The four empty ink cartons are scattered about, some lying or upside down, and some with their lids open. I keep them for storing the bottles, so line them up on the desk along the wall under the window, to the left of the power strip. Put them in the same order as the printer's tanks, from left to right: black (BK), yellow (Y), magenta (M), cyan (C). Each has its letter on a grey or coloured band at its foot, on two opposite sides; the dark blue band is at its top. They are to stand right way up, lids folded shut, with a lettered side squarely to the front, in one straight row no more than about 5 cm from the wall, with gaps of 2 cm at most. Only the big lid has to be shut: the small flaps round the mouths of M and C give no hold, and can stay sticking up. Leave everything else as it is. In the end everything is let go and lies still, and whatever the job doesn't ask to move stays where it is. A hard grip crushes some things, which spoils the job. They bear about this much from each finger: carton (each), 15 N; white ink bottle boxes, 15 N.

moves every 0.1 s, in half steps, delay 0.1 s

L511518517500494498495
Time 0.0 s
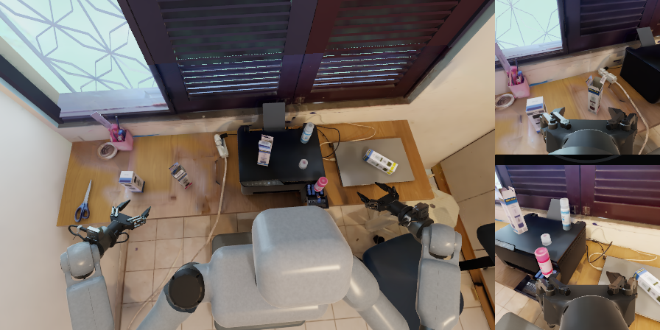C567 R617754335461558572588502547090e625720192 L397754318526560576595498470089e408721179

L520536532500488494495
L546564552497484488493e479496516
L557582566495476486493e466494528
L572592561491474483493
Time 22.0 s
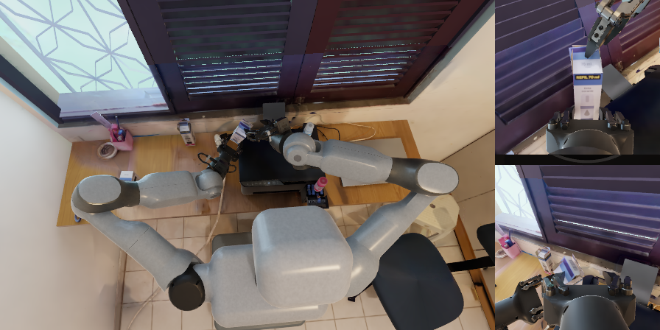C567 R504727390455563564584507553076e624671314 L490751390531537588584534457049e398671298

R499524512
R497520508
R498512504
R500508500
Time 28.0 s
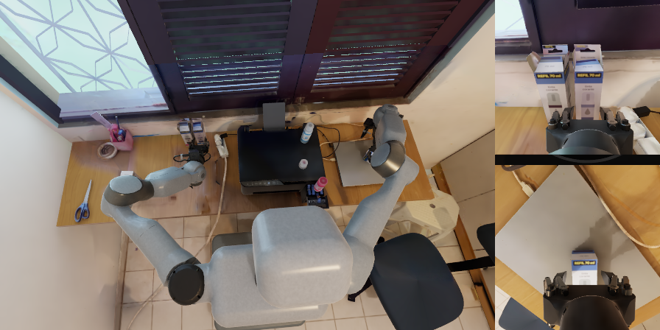C567 R658809391521597485558500581069e614689329 L438806417492549587600500509054e398705307

R504512494498500500493 L506482470
R502502500500500500493 L507480466
R500502498500500500493 L507480466
R500502498500500500493 L506484472
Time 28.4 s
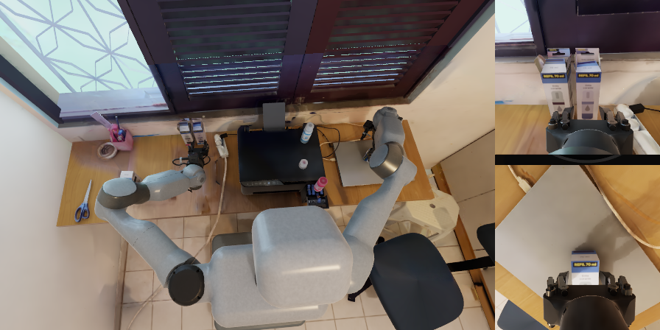C567 R659812391521597485558500582061e614691329 L439802411492549587600500509054e395702304

R502500498500500500493 L506486478
R502500500500500500493 L503492488
R502500500500500500493 L502496496
R500500500500500500493
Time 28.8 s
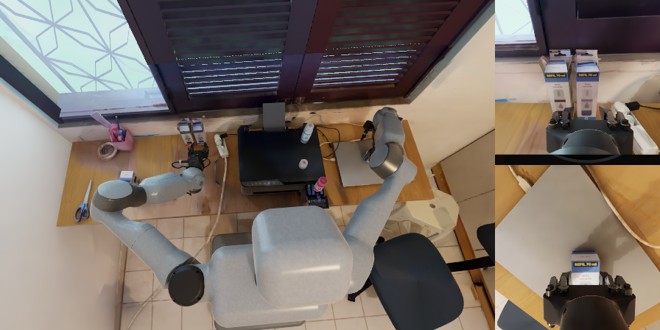C567 R659812391521597485558500581051e614691329 L439800408492549587600500509054e394701302

R500500498500500500495
hold
hold
hold
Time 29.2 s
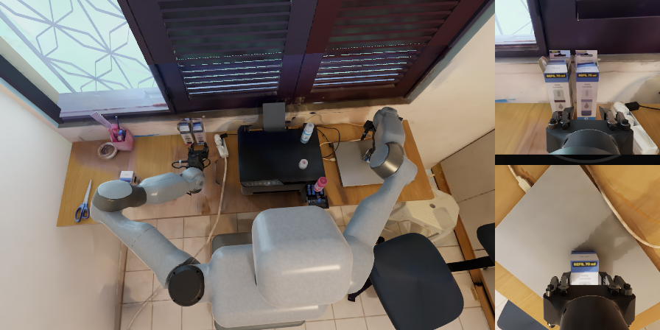C567 R659812391521597485558500581049e614691329 L439800408493549587600500509054e393700302

R498484500500500500506 L502496496500504500516
R498466500 L503492490502510500516
R480438495502498504500 L503488484502514502511
R461422489503496508500 L504486478502516504500
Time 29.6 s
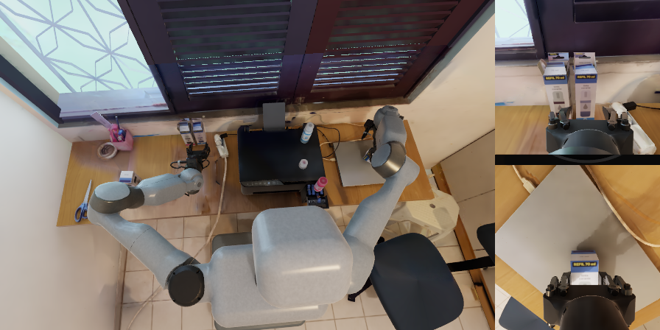C567 R658808390520597485558501582049e615687327 L440799407497548588600500504068e392699299

R429412483507492515500 L508482479502520502500
R408412475510488521500 L508482477502520502500
R394412470510486523500 L504480476504518504500
R392412470510486523500 L508482477502518502500
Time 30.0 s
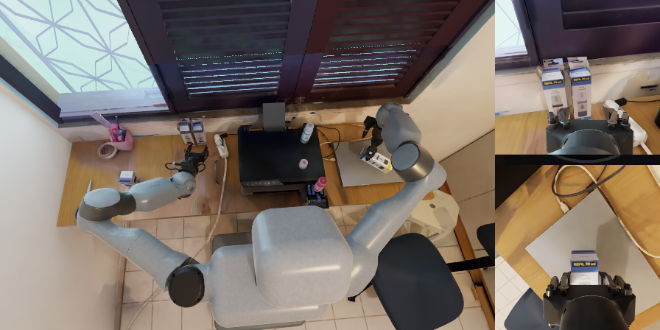C567 R643792385510599490552504586049e620669316 L441795402508546589599503490069e387696293

R388414474510486525500e538444417 L508484477502518502500
R387416476510488525500e540458419 L508480477504518502500
R383418477512488525500 L508482473502518502500
R383418477512486523500 L506480474502518504500
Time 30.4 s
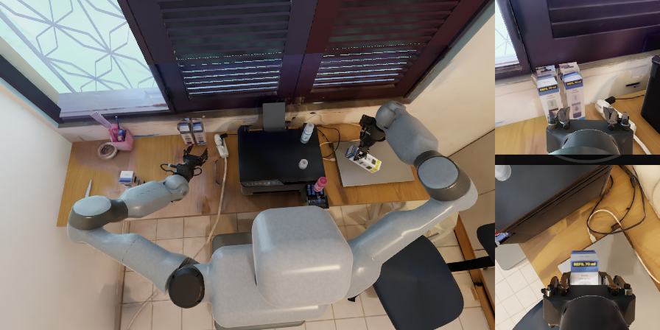C567 R620776379494600496542506590049e626657301 L443791397519544588597505476069e384694286

R381420477510484525500 L508478477504520504500
R381422477510484525500 L508480475504520502500
R379426479512486525500 L506482474502518502500
R377428479512486525500 L508480475502518502500
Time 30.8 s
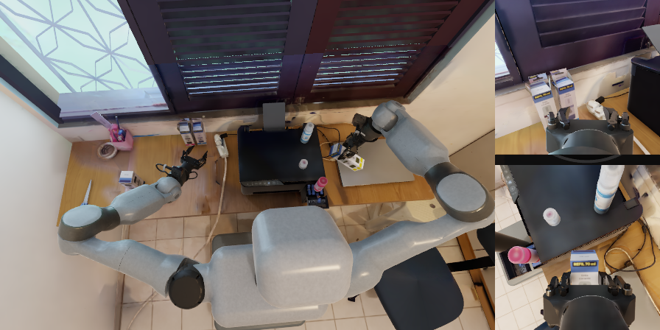C567 R596761373477597501532506595049e630653290 L445786392531542585592508462069e380692278

R377430481510484525500 L508478477504518502500e485504457
R377432483510484525500 L506480476504518502500e485508457
R375436485512484525500 L508476477504518502500
R375440485512482525500 L510474477504518502500
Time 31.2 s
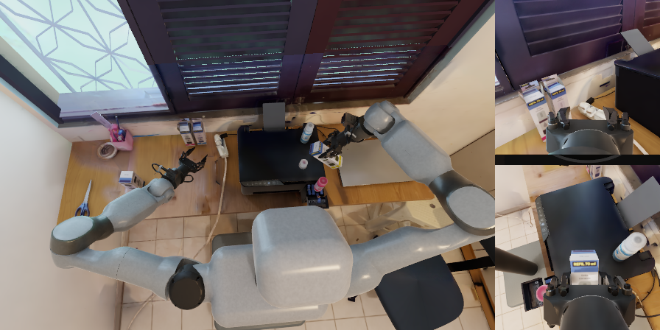C567 R570748369459591505520504598049e633653284 L447782387542541581586511450069e377693269

R373444485510482525500 L510478475502518502500
R371450484510482525500 L508480477502518502500
R371458484510480525500 L508478479504518502500
R369462486510480527500 L506480478504518504500
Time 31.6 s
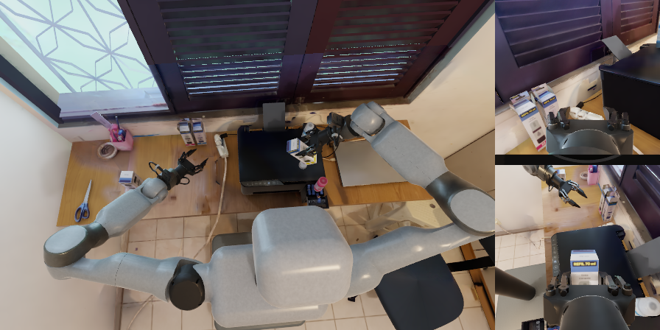C567 R544736367442581506507498600049e633654286 L449777381553540575578513438069e376693262

R367472488510480527500 L506480478504516504500
R367478488508478525500e482520559 L506480478504516502500
R365490488508476525500e472524574 L510480479504518502500
R360498494508476529500 L507480480504518504500
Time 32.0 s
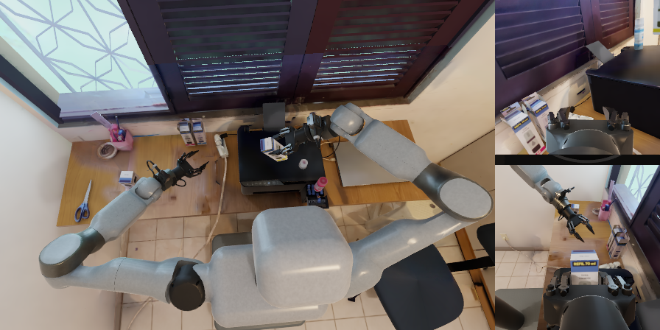C567 R516729365427568502493490599049e629657295 L452773376562539568568517429069e375694257

R366520498506474527500 L505480480504518504500
R368536500504472524500 L505480480504518502500
R377560505502472524500 L505480482504518502500
R383578509500472524500e415582614 L505482482504518502500
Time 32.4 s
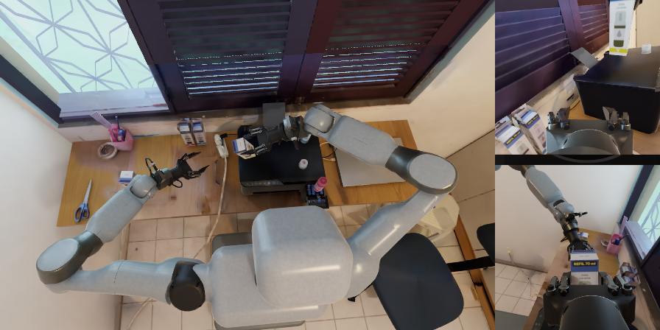C567 R489730365415551490477480595049e618663313 L454769371570539559557520420069e375694254

R405608513499472520500e412604608 L505482484504518502500
R419622514497472518500 L507482486504516504500
R445612514493478512500 L505484490504514504500
R461592511493484508500 L505486492504512502500
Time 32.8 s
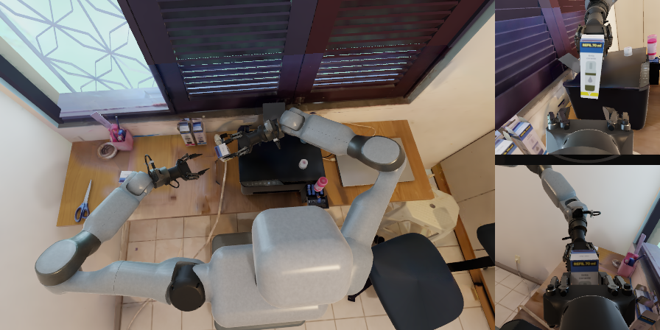C567 R471749368412538473462475589049e602680332 L456766367577540551545523414069e374694254

R477548508498494504500 L500492498
R490520503e493528508
Re504514500
hold
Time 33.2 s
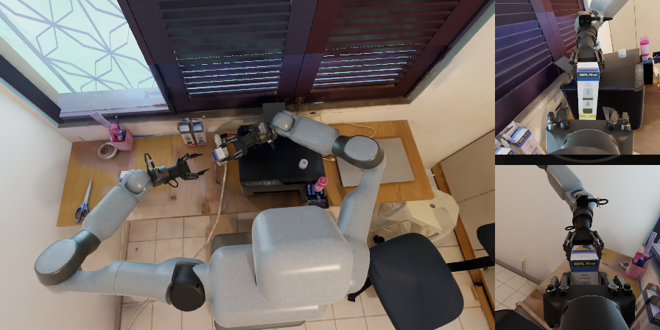C567 R467758369412535468458476587049e595690338 L457764366578539548542524413069e375693254

hold
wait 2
L514504507
L527508512498498502500
L545516517
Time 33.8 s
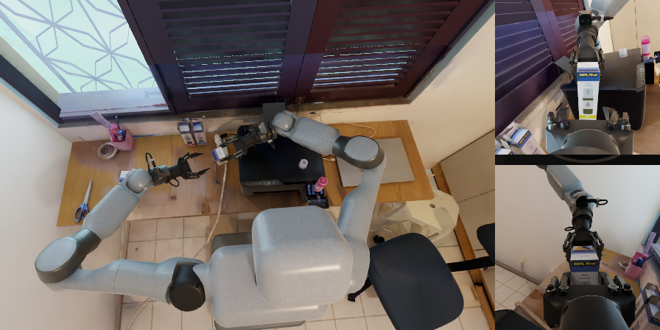C567 R467758369412535468458476588049e595690338 L458765367578540549542525413069e375692257

L557522522500500502500
L549522520500502502495
L537518515498502500495
L517512509498500500493
